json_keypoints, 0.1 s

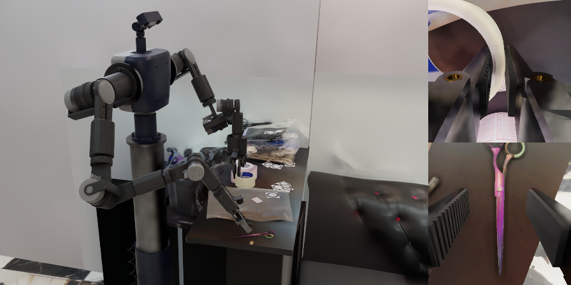R 573 -307 46, 49 29 -82, 51 -86 0, 48. L 414 86 59, 1 0 -100, -100 0 -1, 10. Camera 944 -1676 892, -32 88 -34, 94 34 0
{"right": {"points": [514.7, -341.7, 145.2, 556.2, -277.7, 46.5, 590.7, -336.5, 46.4]}, "left": {"points": [413.3, 85.6, 179.3, 399.2, 85.9, 59.2, 429.2, 85.9, 59.5]}}

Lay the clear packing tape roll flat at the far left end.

{"right": {"points": [514.4, -341.7, 144.9, 555.5, -276.6, 46.3, 591.1, -337.6, 46.2]}, "left": {"points": [414.2, 85.1, 192.8, 403.1, 85.1, 72.8, 426.7, 85.1, 72.9]}}
